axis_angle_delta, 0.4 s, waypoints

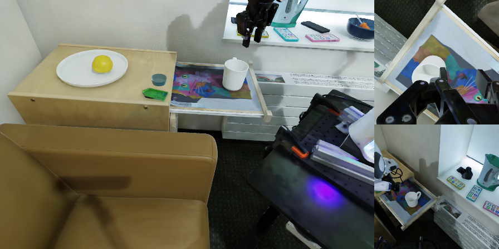R 407 41 212, -2 -10 -99, 15 98 -10, 45. Camera 99 624 490, 47 -51 -72, -69 -72 6

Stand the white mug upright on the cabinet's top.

position: 7.5 -4.7 -10.4; rotation: 0.41 0.44 0.80 1.3; gripper: 4.5
